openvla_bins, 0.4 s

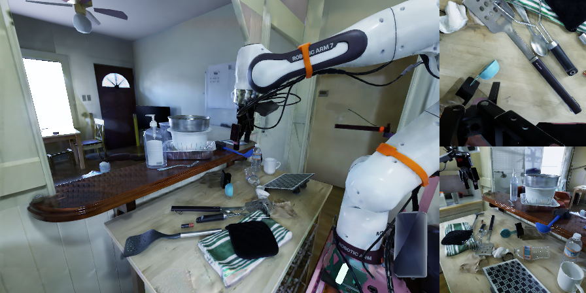R 86 -1 701, -3 91 41, -54 33 -78, 88. Camera 515, 2 -96 -27

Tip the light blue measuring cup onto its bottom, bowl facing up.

134 138 143 105 166 144 255
